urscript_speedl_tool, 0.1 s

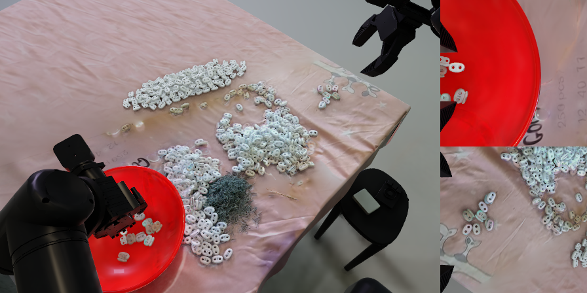R 328 605 616, -41 91 1, 2 -1 100, 94. L -206 660 241, -13 97 20, 80 -1 60, 58. Camera 722, -1 85 53, 100 1 0

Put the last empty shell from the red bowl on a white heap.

speedl(in_tool([0.000, 0.000, 0.000, 0.00, 0.00, 0.00]), a=5) # right
rq_move(0) # right
speedl(in_tool([-0.007, -0.025, 0.013, 0.06, -0.01, -0.04]), a=5) # left
rq_move(97) # left
